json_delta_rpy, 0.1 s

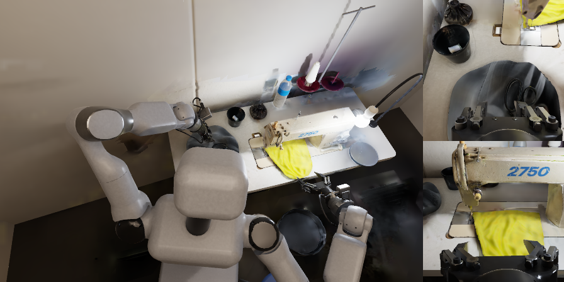R 296 -457 922, 77 29 -58, 35 -94 0, 88. L 460 -17 919, 24 -40 -88, -91 -40 -6, 44. Camera -149 -35 1943, 50 2 -87, 8 -100 3

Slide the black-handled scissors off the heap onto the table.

{"left": {"position": {"x": -14.9, "y": 10.1, "z": -1.2}, "rotation": {"roll": 0.8, "pitch": 1.2, "yaw": -1.2}, "grip": 0.51}}
